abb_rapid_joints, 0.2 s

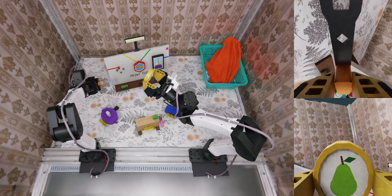R joints 46 76 39 63 -8 14, 254 10 388, 50 75 43, 86 -48 -16, 66. L joints 8 90 55 -13 18 -92, 410 332 119, 67 -18 -72, 74 18 65, 18. Camera -165 4 949, 49 2 -87, 0 -100 -3
T_ROB_R: MoveAbsJ [46.2,75.9,39.4,62.9,-7.8,14.2], vmax, fine, tool0;
T_ROB_R: g_MoveTo 66.5;
T_ROB_L: MoveAbsJ [8.4,90.2,54.8,-13.2,17.7,-91.7], vmax, fine, tool0;
T_ROB_L: g_MoveTo 17.9;

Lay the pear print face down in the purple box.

T_ROB_R: MoveAbsJ [43.3,70.2,34.5,64.4,-15.2,18.6], vmax, fine, tool0;
T_ROB_R: g_MoveTo 55.9;
T_ROB_L: MoveAbsJ [10.0,92.0,58.6,-25.6,18.0,-91.8], vmax, fine, tool0;
T_ROB_L: g_MoveTo 3.0;
